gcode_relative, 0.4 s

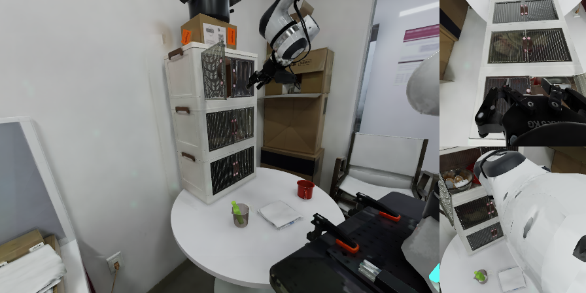R 711 -82 621, 79 17 -58, -20 98 1, 80. Camera -5 477 594, 86 -42 -30, -46 -89 -6

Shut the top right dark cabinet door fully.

G91 G1 X-1.2 Y-0.1 Z-0.1 A0.0 B0.0 C0.0 S80.1
